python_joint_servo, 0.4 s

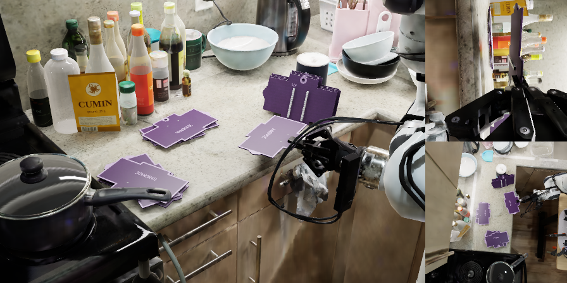R joints -40 41 -6 -133 116 87 -79, 520 -205 51, 94 34 0, 2 -5 100, 3. Camera -243 638 764, 66 -52 -54, -62 -78 0
arm.servo_j([-0.696, 0.724, -0.112, -2.324, 2.023, 1.527, -1.380])
arm.gripper.move(0.003)

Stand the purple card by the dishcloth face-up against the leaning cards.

arm.servo_j([-0.689, 0.567, -0.106, -2.355, 1.957, 1.680, -0.905])
arm.gripper.move(0.000)
